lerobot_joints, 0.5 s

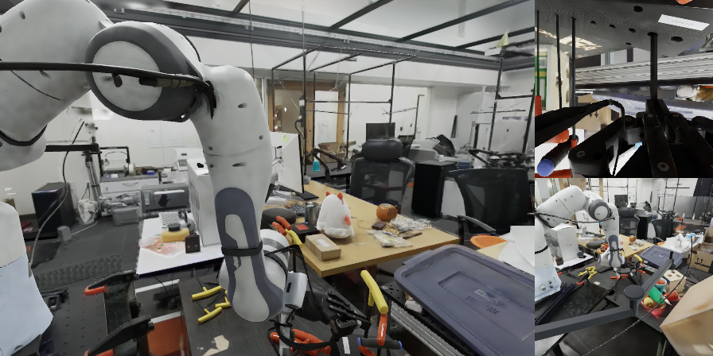R joints -40 59 19 -111 -164 119 160, 627 -280 124, 72 -58 -38, 63 77 2, 7. Camera 162 -579 570, 56 81 -20, 82 -57 -2
{"j1.pos": -39.9, "j2.pos": 58.8, "j3.pos": 18.8, "j4.pos": -111.2, "j5.pos": -163.8, "j6.pos": 119.4, "j7.pos": 159.6, "grip.pos": 8}

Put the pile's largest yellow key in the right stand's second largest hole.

{"j1.pos": -43.7, "j2.pos": 57.1, "j3.pos": 21.6, "j4.pos": -106.8, "j5.pos": -157.5, "j6.pos": 134.0, "j7.pos": 151.0, "grip.pos": 1}
